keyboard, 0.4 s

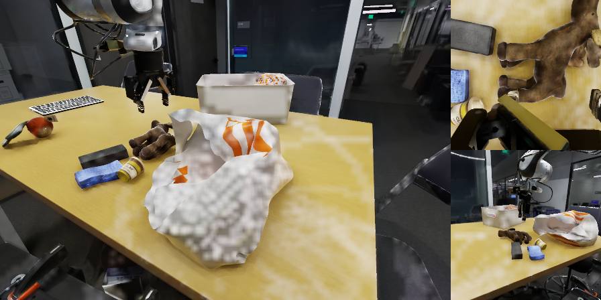R -215 188 646, -9 99 11, 66 -2 75, 74. Camera 333, -1 46 89, 100 1 0

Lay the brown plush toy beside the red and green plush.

> d6 r1 w2 e2
